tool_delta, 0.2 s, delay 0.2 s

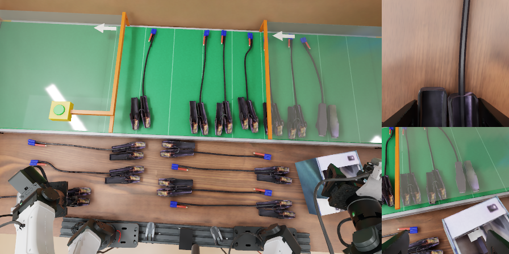R 374 577 39, 18 64 74, 97 0 -24, 67. L -417 837 -31, -32 95 -3, -10 0 100, 51. Camera 858, 2 97 25, 100 -2 0

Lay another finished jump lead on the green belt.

R500500500500500500499 L517511475495504498513
